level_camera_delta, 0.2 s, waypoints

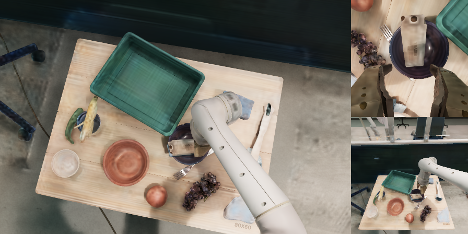R 70 1244 184, -19 97 -14, -16 11 98, 76. Camera 1407, 1 98 21, 100 -1 0

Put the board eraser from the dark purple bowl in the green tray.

R496507503499498501499
